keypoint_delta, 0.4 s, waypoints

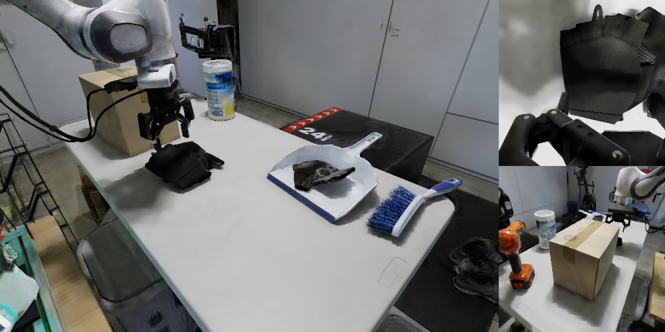R -211 335 638, 1 100 -1, 60 0 80, 88. Camera 434, -2 54 84, 100 3 0

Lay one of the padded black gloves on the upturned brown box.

R499511500497499502499500501
